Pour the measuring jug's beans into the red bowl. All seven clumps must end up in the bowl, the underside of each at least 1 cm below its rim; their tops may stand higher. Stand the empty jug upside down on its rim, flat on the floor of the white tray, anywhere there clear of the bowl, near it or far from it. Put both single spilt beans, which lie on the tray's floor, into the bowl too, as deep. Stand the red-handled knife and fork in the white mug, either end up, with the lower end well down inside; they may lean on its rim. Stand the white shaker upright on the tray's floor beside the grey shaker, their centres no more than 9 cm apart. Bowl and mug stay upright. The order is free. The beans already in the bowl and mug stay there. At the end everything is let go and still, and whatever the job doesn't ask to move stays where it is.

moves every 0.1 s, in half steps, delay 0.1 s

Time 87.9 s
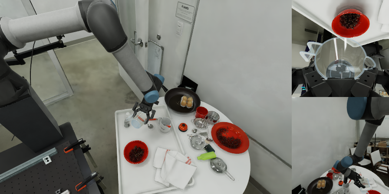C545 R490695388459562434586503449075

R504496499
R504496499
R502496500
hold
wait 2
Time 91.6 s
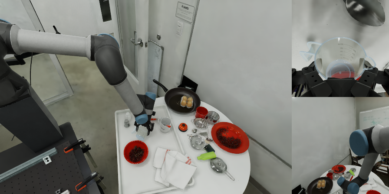C545 R494746397480584449593499462076

R500500500500500500508
hold
hold
hold
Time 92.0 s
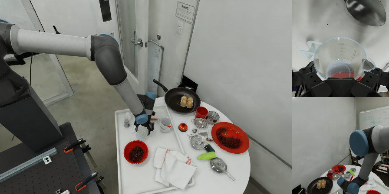C545 R494746397480583449593499462085

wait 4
R500500500515500493500
R500502500528500489500
R500502498540500485500
R504500499540500485500
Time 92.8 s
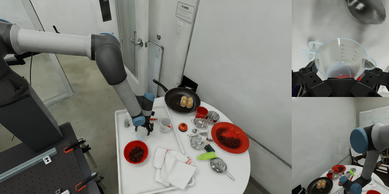C545 R493747397484589458593499462085

R504498497540500483500
R504496499540500483500
R504496497540500483500
R506496499540500485500
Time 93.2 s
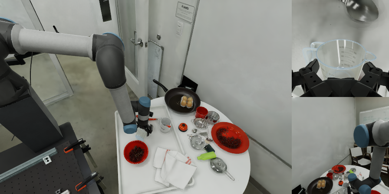C545 R493747397493598482593499462085

R506496497538500485500
R504498497538500485500
R500500498540500485500
R498502498540500485500
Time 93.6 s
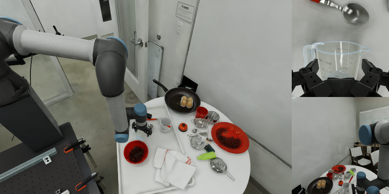C545 R494747397503600507593500462085

R496502499540500485500
R493502497538500485500
R493502497540500485500
R493502497540500485500
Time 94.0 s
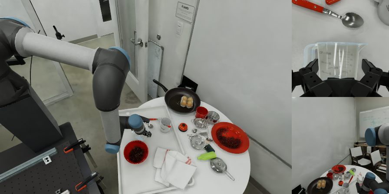C545 R494746397513594531592500462085

R494502499540500485500
R496502499538500485500
R496502499525500490500
R498502498511500494500
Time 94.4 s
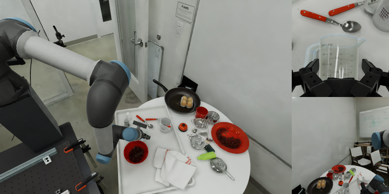C545 R494746397521582552592500462085

hold
hold
R496502499
R496502499
hold
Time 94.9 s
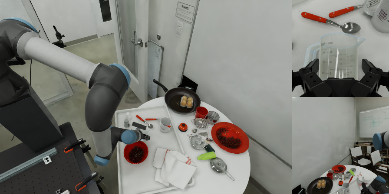C545 R494746396523581555593500462085

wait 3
R498500498
R495500497
R495500497500502500490
R498500498500502500490
R498500500500500502490
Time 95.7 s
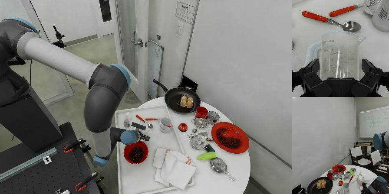C545 R493746396523581554592500462080

hold
hold
R504498499
R504498499
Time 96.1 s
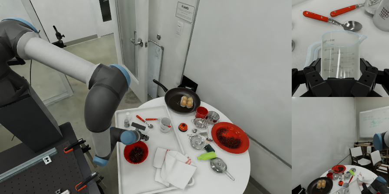C545 R492747396522581555592500462075

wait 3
R502498500500500498460
R502498500500500498460
R502498500500500500460
R500498500500500502460
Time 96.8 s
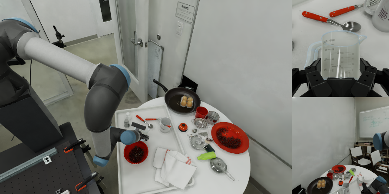C545 R493746396523581555592500462072

R500494500500500500460
R500490500500500500460
R500486500485500505490
R500482498470500511490
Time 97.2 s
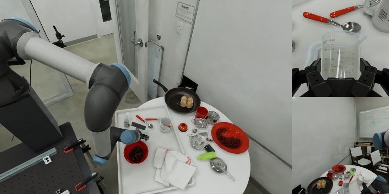C545 R493745396522581554592500462072

R500480498460500515490
R499480496460500517490
R500480498460500517490
R498480498460500517490
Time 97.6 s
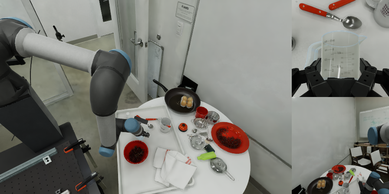C545 R493742395514593534592500462072

R498482498460500517490
R498486498460500517490
R500490498460500517490
R502490498460500515490
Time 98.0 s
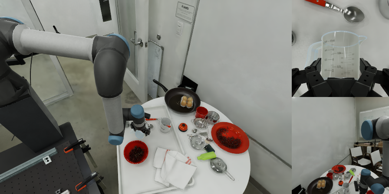C545 R492740395503600509592500462072

R502490498460500515490
R502488498460500515490
R502490498460500517490
R502492498460500517490
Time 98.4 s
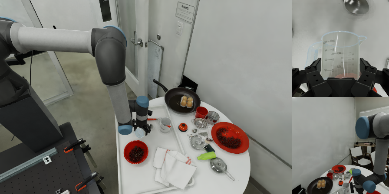C545 R491738394493598484592500462072

R504496499460500515490
R502500500460500515490
R498504498460500515490
R495506497460500517490
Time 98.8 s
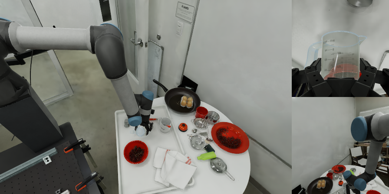C545 R492737394483590459592500462072

R493506497460500517490
R493508497460500517490
R491508497468500514490
R494510499475500510490
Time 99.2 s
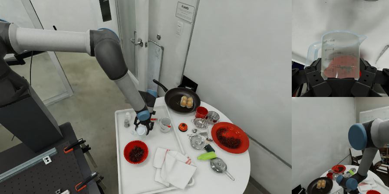C545 R492737393475575439592500461072

R492510499483500509490
R494512499485500507490
R491512497485500507490
R493510497489500504490
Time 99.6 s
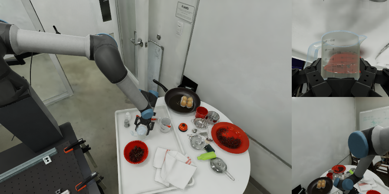C545 R492738393471566431592500461072

R494508499491500506490
R492510499491500506490
R492510499487500506490
R491512497485500507490
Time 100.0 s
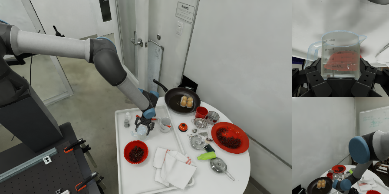C545 R492739393469561427592500461072

R493510497487500506490
R494512499487500506490
R492508499491498504490
R492508499494498503490
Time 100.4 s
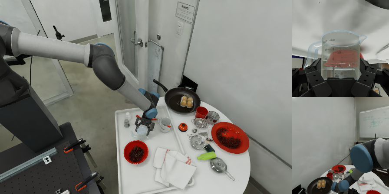C545 R492739393467554422592500461072

R491506497
R496504499
R494504499
R494504499
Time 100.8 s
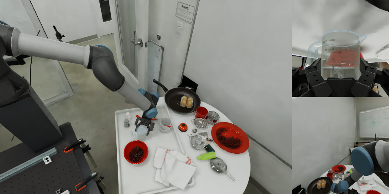C545 R492740393467552421592500462072

R496504499
R496504499
hold
hold
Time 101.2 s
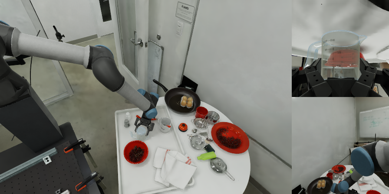C545 R491740393467552421592500462072

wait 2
R500504500
R500506500
R500506500
R500506500
R502504500
R502504500
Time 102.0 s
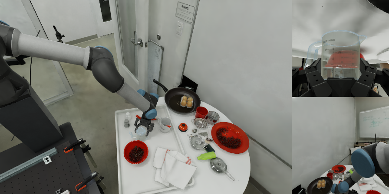C545 R491742392467552421592500462072

R502502500500500500514
R500502500500500500513
R502500500500500500513
R502500500500500500510
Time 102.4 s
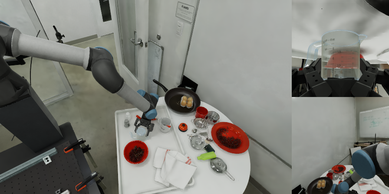C545 R491742392467552421592500462080

hold
hold
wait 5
R510462525500502498500
R519424547
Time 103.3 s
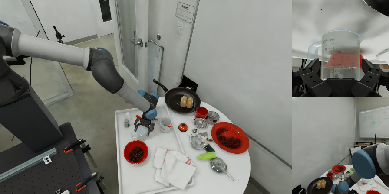C545 R491742393467552421592500462085

R519388547506506489484
R513380530513510481484
R508372513520516474468
R512370508519518472482
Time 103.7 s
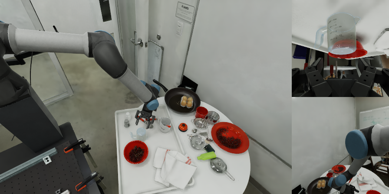C545 R493724399468558425591496458070

R509370505519518470468
R509370505519518470481
R507414503513510481484
R507458503506504491500
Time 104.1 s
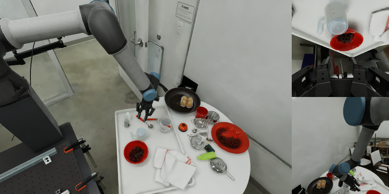C545 R494702400471571436584487448037

R507494503
R504496501
R505494503
R503494504
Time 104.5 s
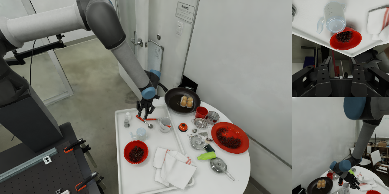C545 R494700400472572437583486447036

R502496502
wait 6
R502504502
R507516507503504493500
R515534516505508485500
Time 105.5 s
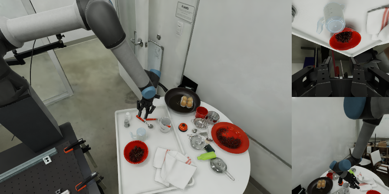C545 R495699400473573437583485446036

R518556523508514474500
R525574528511518468500
R529586536513520461500
R534594541519522458500
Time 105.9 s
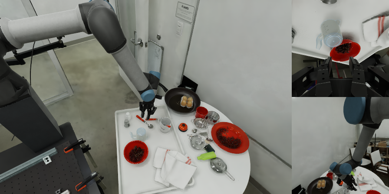C545 R500708405481580444575475438036

R537596546522524453500
R537596548526528451500
R537592550527528448500
R535586551530528450500
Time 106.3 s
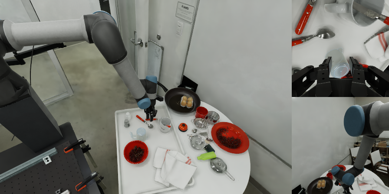C545 R508724413499591458554465423036

R532578553532528450500
R526568552534528451500
R519558549536526453500
R512548545537522457500
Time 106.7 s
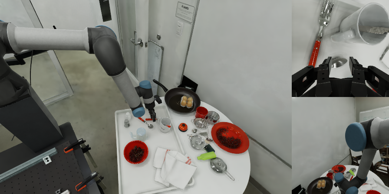C545 R515736423524594476528469409036

R505538542536520461500
R498528537534518465500
R493522532531514468500
R488516526528512473500
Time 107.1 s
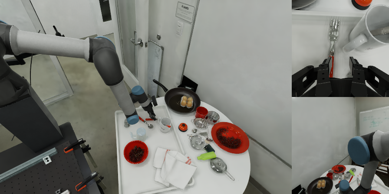C545 R518740431545589492510486401036

R487512521523508480500
R486510515518506487500
R487510506511504492500
R490510502
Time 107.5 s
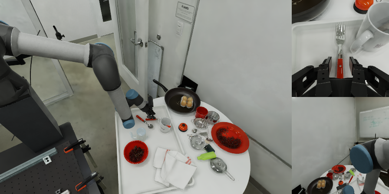C545 R517741434557582502504499400036

R491510497
R491510497
R489510498
R489510498
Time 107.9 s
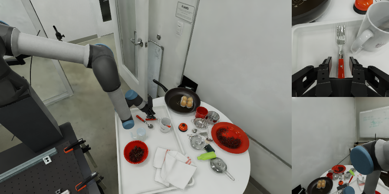C545 R517741435558582502503501400036

R493508497
R498504498
hold
hold
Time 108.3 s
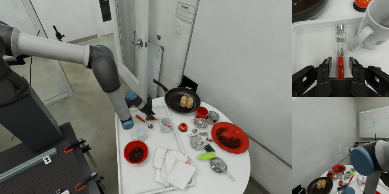C545 R516742435557582502503500400036

hold
R502512500
R504524499498498500500
R506534499
R508534499
R506528499
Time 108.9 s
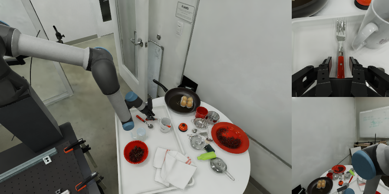C545 R517746435557582502504500400036

R504518497
R500512498
R500506498500500500464
R500504500500500500464
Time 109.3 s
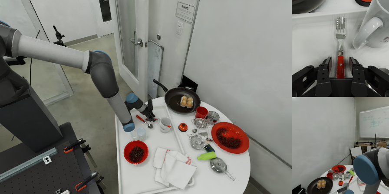C545 R517749434557582502504500400036

R500500500500500500464
R500500500500500500479
R500500498500500500488
R500500500500500500488
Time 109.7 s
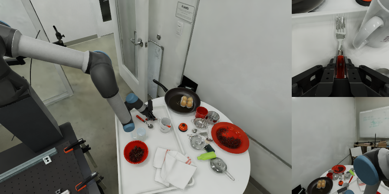C545 R517750434557582502504500400013

R500500500500500500488
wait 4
R500496500
R500492500
R500444500497494505490
R504396501495490507490
R506358501488482514490
R509356503485478519490
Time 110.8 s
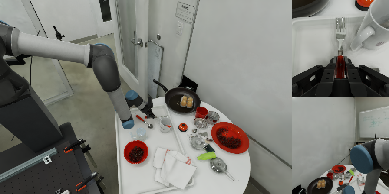C545 R516739434554584502508497400013

R509356503481474522490
R509356503483474521490
R508358501483474521490
R506358501484474523490
